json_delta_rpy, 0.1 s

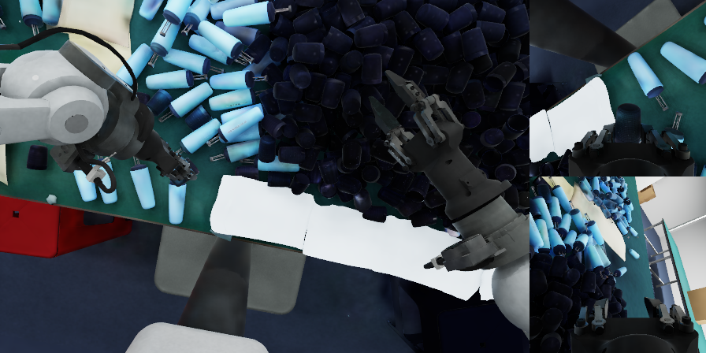R 467 -175 255, 66 63 -40, 52 0 85, 54. L 282 101 107, -34 -34 -88, 39 80 -46, 35. Camera 370 -25 721, -11 -3 -99, 20 -98 1

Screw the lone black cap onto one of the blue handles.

{"right": {"position": {"x": -2.3, "y": 28.1, "z": 0.1}, "rotation": {"roll": -1.6, "pitch": -2.2, "yaw": 5.3}, "grip": 0.60}, "left": {"position": {"x": 2.9, "y": 6.2, "z": 8.2}, "rotation": {"roll": 2.2, "pitch": 3.8, "yaw": 9.9}, "grip": 0.00}}
